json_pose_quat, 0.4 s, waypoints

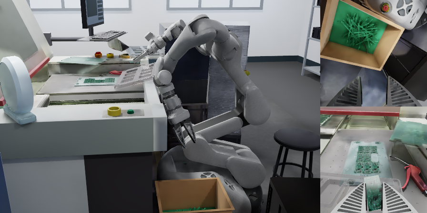R 454 -407 140, 80 -6 -60, -4 -100 5, 30. L 225 411 -96, -37 27 -89, -88 -41 23, 49. Camera 501 1786 599, -9 -93 -34, -100 10 0
{"right": {"position": [0.454, -0.407, 0.140], "rotation": [0.028, 0.894, -0.006, 0.446], "gripper": 0.030}, "left": {"position": [0.225, 0.411, -0.096], "rotation": [0.013, -0.807, 0.541, 0.235], "gripper": 0.049}}

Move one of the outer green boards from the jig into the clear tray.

{"right": {"position": [0.406, -0.402, 0.133], "rotation": [0.025, 0.913, 0.002, 0.407], "gripper": 0.018}, "left": {"position": [0.224, 0.411, -0.096], "rotation": [0.013, -0.807, 0.542, 0.235], "gripper": 0.050}}
